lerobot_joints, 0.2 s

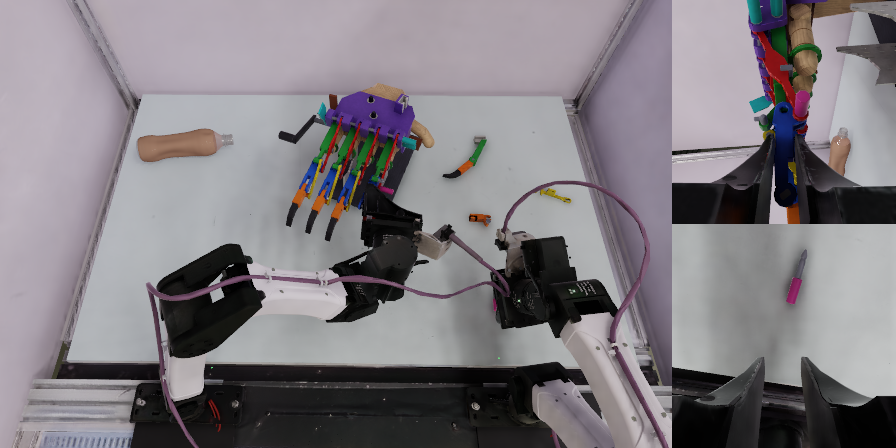R joints 8 45 33 -53 -2 -3, 154 -283 79, 42 8 -91, 20 -98 0, 28. L joints -66 109 61 40 -60 85, 328 -32 214, 99 -11 -6, -6 2 -100, 14. Camera -174 18 958, 51 2 -86, 2 -100 -1
{"right_j1.pos": 7.5, "right_j2.pos": 45.2, "right_j3.pos": 33.3, "right_j4.pos": -53.5, "right_j5.pos": -1.8, "right_j6.pos": -3.3, "right_grip.pos": 33, "left_j1.pos": -65.8, "left_j2.pos": 109.0, "left_j3.pos": 61.4, "left_j4.pos": 40.3, "left_j5.pos": -59.7, "left_j6.pos": 85.4, "left_grip.pos": 16}

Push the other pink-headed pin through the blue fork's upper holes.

{"right_j1.pos": 11.6, "right_j2.pos": 43.1, "right_j3.pos": 27.5, "right_j4.pos": -45.1, "right_j5.pos": 6.2, "right_j6.pos": 11.7, "right_grip.pos": 33, "left_j1.pos": -65.8, "left_j2.pos": 109.0, "left_j3.pos": 61.4, "left_j4.pos": 40.3, "left_j5.pos": -59.7, "left_j6.pos": 85.4, "left_grip.pos": 0}
